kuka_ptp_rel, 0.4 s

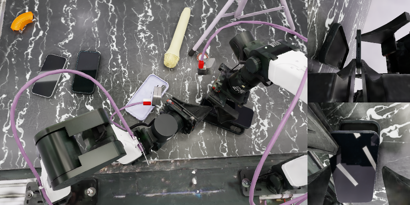R joints 19 91 57 -52 -26 -38, 217 -175 59, -9 42 -90, 84 -46 -30, 87. L joints -65 115 35 62 -16 -103, 210 -117 63, 64 -71 -29, 29 -12 95, 8. Camera -5 35 798, 32 -1 -95, -5 -100 -1

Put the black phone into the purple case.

R: PTP_REL {A1 0.00, A2 -0.09, A3 0.03, A4 -0.09, A5 -0.01, A6 0.01}
R: GRIP(87.8)
L: GRIP(0.0)
